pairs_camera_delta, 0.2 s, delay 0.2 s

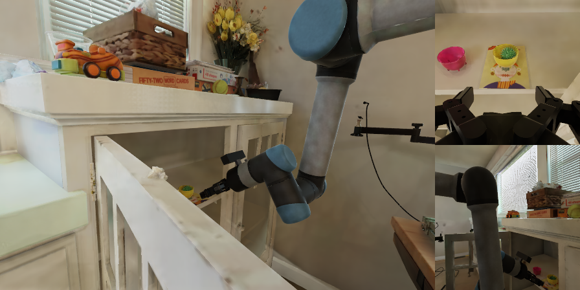R -21 158 721, -68 44 59, 61 -11 78, 85. Camera 352, 5 -98 -19

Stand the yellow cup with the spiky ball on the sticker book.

position x=-2 y=-5 z=+1 rotation rx=+0.4 ry=-0.1 rz=+0.2 grip=+1
